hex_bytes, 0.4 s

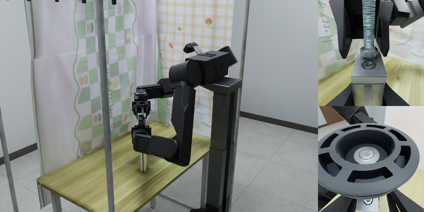R -92 657 1636, 7 38 -92, -100 1 -7, 43. L -88 713 1629, 3 0 100, 100 0 -3, 30. Camera 979, 0 34 94, 100 0 0

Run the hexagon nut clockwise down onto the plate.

81B7DB8178688157C890A800800800800800800FFF
